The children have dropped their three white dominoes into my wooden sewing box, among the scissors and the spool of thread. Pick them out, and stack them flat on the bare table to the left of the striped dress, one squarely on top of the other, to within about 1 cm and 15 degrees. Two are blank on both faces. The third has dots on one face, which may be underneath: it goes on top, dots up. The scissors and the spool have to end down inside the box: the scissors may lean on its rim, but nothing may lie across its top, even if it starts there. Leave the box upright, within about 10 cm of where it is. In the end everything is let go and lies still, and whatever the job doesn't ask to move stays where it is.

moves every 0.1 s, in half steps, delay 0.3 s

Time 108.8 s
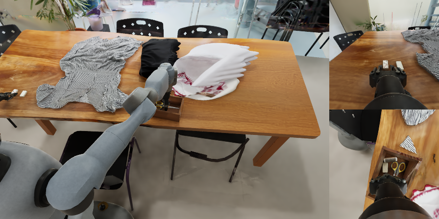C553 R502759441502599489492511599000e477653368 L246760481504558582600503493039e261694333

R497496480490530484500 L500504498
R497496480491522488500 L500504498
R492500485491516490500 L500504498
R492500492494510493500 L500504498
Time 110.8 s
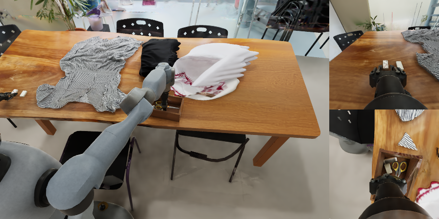C553 R501760439503599485503515599000e474655369 L246760481504558582600503493039e261694333

L500504498
L500504498
L500504498
L500504498
L500504498
L500504498
L500504498
L500504498
R500494502500494500500 L500504498
R499488504502488500500 L500504498
R498482509503480503500 L500504498
R496480509504474507500 L500504498
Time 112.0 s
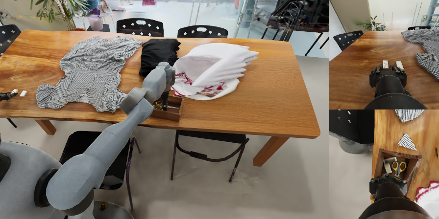C553 R501759440503599485503515599000e474655369 L246760481504558582600503493039e261694333

R495486512504474509534 L500504498
R491490513507474511534 L500504498
R491498513507478511527 L500504498
R492500508505480511508 L500504498
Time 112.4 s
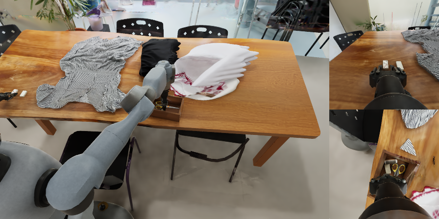C553 R500756441501599487486513598003e475652369 L246760481504558582600503493039e261694333

R496508507504488507500 L500504498
R499512502 L500504498
R498514500 L500504498
R498510500 L500504498
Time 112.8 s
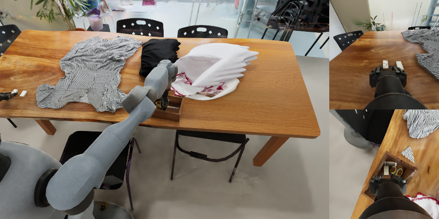C553 R498756443495599491470507595033e476652368 L246760481504558582600503493039e261694333

R500510500e494516501 L500504498
R502510501 L500504498
R500506502500500502480 L500504498
R500502500500500500480 L500504498
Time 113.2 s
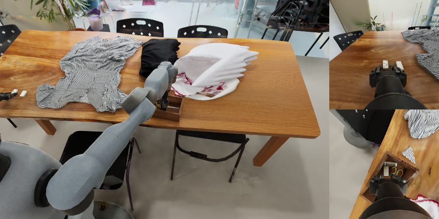C553 R497758443495599491469507595033e476654368 L246760481504558582600503493039e261694333

R502500501500500500486 L500504498
R500500502500500500489 L500504498
R502500501500500500489 L500504498
R500500500500500500489 L500504498
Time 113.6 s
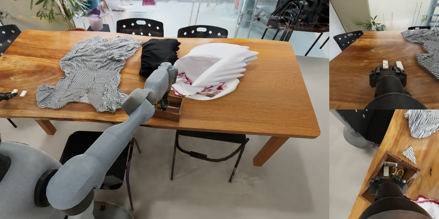C553 R497759443494599491469507595025e476656368 L246760481504558582600503493039e261694333

L500504498
L500504498
L500504498
L500504498
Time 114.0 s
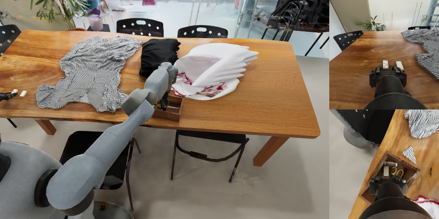C553 R497759443494599491469507595025e475656368 L246760481504558582600503493039e261693333

L500504498
L500504498
L500504498
L500504498
L500504498
L500504498
L500504498
L500504498
L500504498
R504486501 L502488481
R506474501 L502470465500502502500
R507434502 L526440463504512507500
R502402501 L555412472509520512500
R487392507504500501490 L585402488514528515500
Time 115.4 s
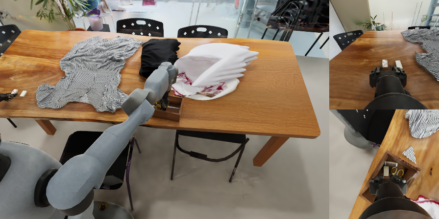C553 R498758443494599491469507595025e476655368 L247759478504559581600502493039e260692331

R469400508507500502490 L602412496512532516500
R446438507507500504490 L593432500512528514500
R432468510510500506490 L579442503511522512500
R428486507510500508490 L572454499509520510500
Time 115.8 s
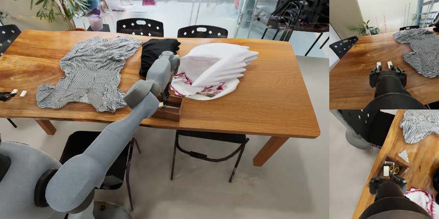C553 R497740444494600493470505595025e481641365 L258747472511557582597512479039e253683322

R451490504505500505490 L548460503508514506500
R450492504505500505490 L550464502508516508500
R435492512510500506490 L564468501509518510500
R423488513512500507490 L577462502511522510500e500502502
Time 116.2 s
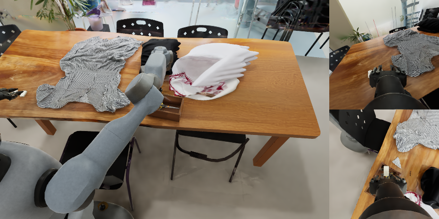C553 R486733447490599500471497596025e484629361 L273740470519554582592520465039e250677320

R448492506507500504490e515490486 L552464504510514506500e502504501
R450496504507500504490e516496488 L553466506509514504500
R434496510512502507490 L564470503508518508500
R420494511512500507490 L579468502509520510500
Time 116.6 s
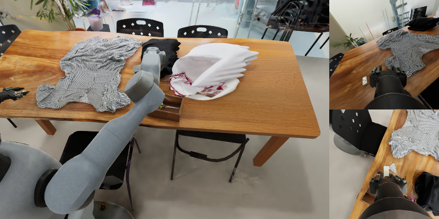C553 R474731449486599507472490596025e485625359 L285738469525553581585527455039e250677321

R446494507507498504490 L554468503508514506500
R448498506507500504490 L556472501508514506500
R435498514510502506490 L564474503510518508500
R422498511512500507490 L581472501510520508500
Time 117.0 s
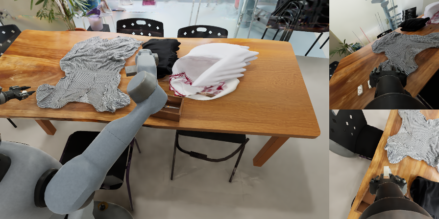C553 R463730451483598514474482595025e487623357 L297735468531553579578534447039e251678322

R446498507509500504490e507506496 L552474504508514506500
R446498505507500504490e508512498 L554472501507514504500
R434500510510502508490 L564474501510516508500
R422502509510500508490 L580474497510520508500
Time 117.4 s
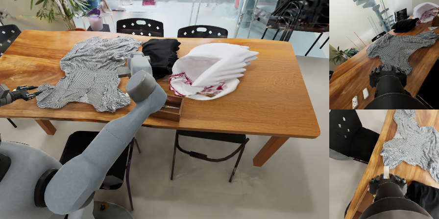C553 R451730454480596521476474594025e487622357 L309735467537552577569540440039e252680324

R448502504507498504490 L554476501507514504500
R446502507507500504490 L550474502508514506500
R437502511510502506490 L562476501509518510500
R420504509512500507490 L578472498508520508500e518524522
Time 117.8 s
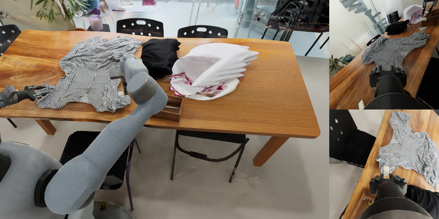C553 R440730456476593528478467592025e487624357 L321734465542552574560546434039e253682327

R446504505507500504490e499518506 L552472502507512504500e512518516
R447504503507500504490e499520506 L552472502507514504500
R436502509510502508490 L562476501508518508500
R422504509510500508490 L576474498510520508500
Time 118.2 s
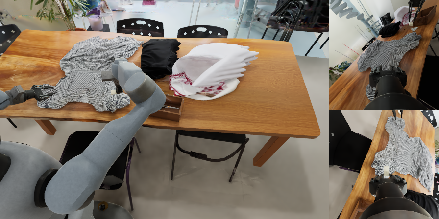C553 R428731458473590535481460589025e486625359 L333733464547553571549551429039e256686330

R444502505507500504490 L551476500507512504500
R446500505507500504490 L549474500508514506500
R437500511512502505490 L562476499509518510500
R422504509512500507490e486532518 L576474498510520508500
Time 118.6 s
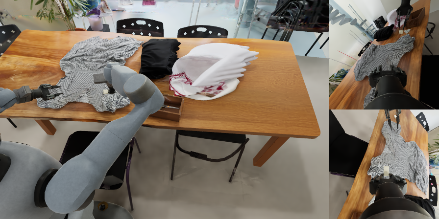C553 R416732460470586541484453587025e484629361 L345732463552553567538556426039e259689335

R445504503505500505490e492528510 L552476502507514504500
R450502504505500505490 L548476501507514504500
R445498511510500506490 L552476502508514506500
R442502508510500506490 L555478499508514506500
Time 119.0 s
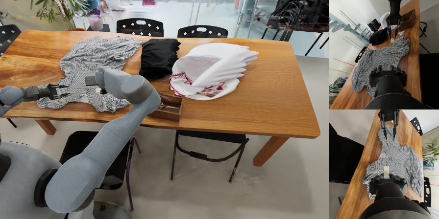C553 R405732463467582547486447583025e482632363 L357731462556554563526560425039e263691340

R454504505507502504490 L542478502507512504500
R462500503505500503490 L532478503505510503500
R469500501505500503490 L526480504505508503500
R476498504 L519480504505506503500e511508512
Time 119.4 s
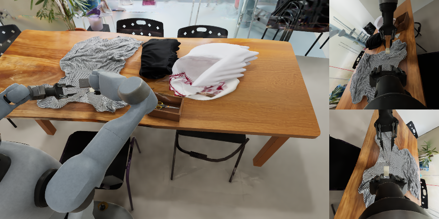C553 R395732465465578552489441580025e479636366 L368730461559556559516564424039e266693345

R480500501 L515482503504504501500e510508508
R480496503502500501490 L514482505504504501500
R483498506e499516502 L513486503504504501500
R483500504504500501490e499516502 L514482505504504501500
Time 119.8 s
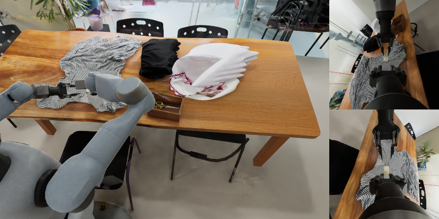C553 R390733465464576554490439579025e477638367 L373729460560556557510565425039e269694348

R482500502 L512484505504504501500
R488498501 L507482504
R492498500 L501486504
R498496500 L499484506
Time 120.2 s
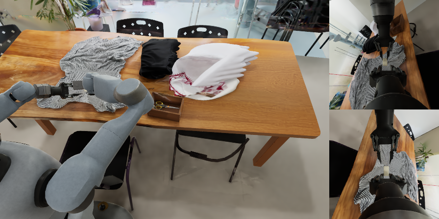C553 R387733466464575556491437578025e476640368 L376729460561557555507566425039e270695350

R498496500 L499484506
R496496501 L499484504
R496496501 L497484505
L497488505
L500492502
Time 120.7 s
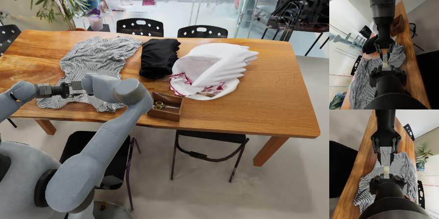C553 R386733466464575556491437577025e475640368 L377729460561557555507566425039e271695350

L500496500
hold
hold
hold
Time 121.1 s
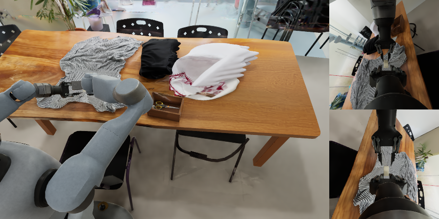C553 R386733466464574556491437577025e475640368 L377727460561556556507567426039e271695350

hold
L504506507
L507512513500502498500
L512520514
L507520513
L509514510500500498500
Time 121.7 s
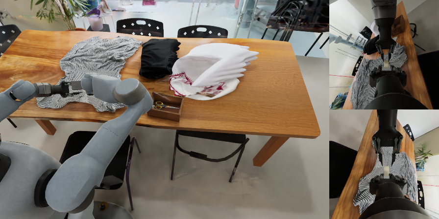C553 R385733466464574556491437577025e475640368 L377727461562555556507567426039e271695351

L507512511
L506512507
L508512506
L508510508
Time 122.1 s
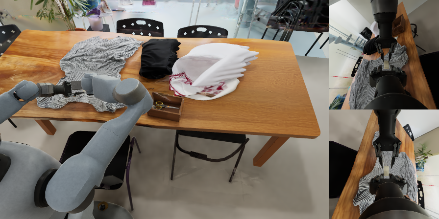C553 R385732466464574556491437577025e475640368 L379730463563555555507567426039e273696352

L507510504
L503506503500500500474
L500504502500500500474
L500504500500500500482
